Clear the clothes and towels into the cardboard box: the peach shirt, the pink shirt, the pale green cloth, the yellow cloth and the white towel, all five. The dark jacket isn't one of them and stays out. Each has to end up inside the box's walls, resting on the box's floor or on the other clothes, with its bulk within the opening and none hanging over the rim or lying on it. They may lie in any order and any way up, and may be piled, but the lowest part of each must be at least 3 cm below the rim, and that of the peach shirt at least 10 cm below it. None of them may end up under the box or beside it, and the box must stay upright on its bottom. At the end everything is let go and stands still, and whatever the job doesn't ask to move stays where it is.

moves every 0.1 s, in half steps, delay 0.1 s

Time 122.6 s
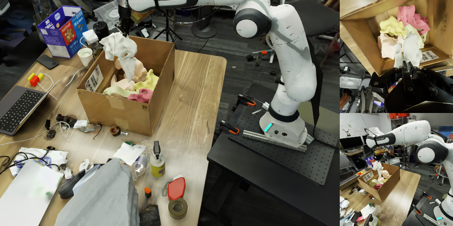C551 R448684511482598508444497417009e572623463

R505566489493502504491
R505572489493502504491
R503584489493502504491
R503566489493502504491
R503568490493502504491
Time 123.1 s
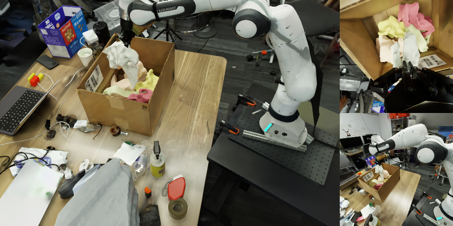C551 R448698511483598508444497417009e571624463

R503572490493502504491
R501582490492502506491
R502564492494502505491
R502568492494502505491
R502572492494502505491
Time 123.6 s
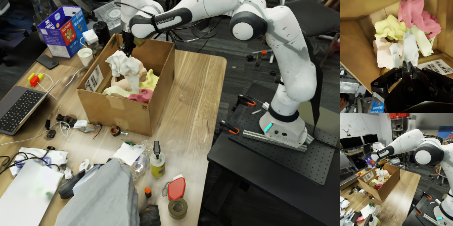C551 R447713511483598508444497417009e569626463

R502576494494502505491
R502564492493502504491
R500556494493502504491
R500548494493502504491
R500542494494502505491
